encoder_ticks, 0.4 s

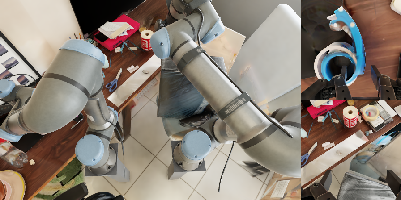R joints -58 -68 -105 -71 81 16, 459 -139 426, 46 10 -88, 22 -97 1, 88. L joints -15 -85 -136 -49 90 35, 219 540 78, 0 1 -100, 63 -77 0, 44. Camera -191 -34 971, 49 -1 -87, -4 -100 -1
1392,1276,854,1246,2971,2234,88,1880,1080,505,1491,3075,2448,44

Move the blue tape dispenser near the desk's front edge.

1392,1276,854,1246,2971,2234,88,1881,1033,482,1556,3074,2449,4
